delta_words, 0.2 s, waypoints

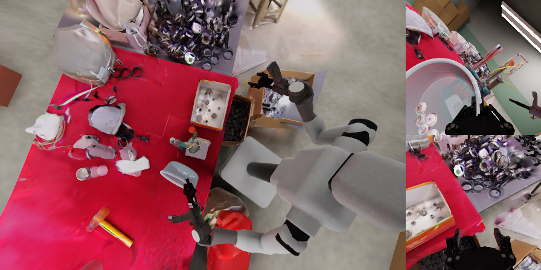R 302 924 453, -60 59 55, 68 1 73, 70. L -84 898 -120, -29 0 96, 61 -77 19, 6. Camera 1119, 0 99 13, 100 0 0

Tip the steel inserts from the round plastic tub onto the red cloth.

R right 0 tipaway 0 L left 13 down 3 near 17 tipaway 7 ccw 2 tipright 4 close 6
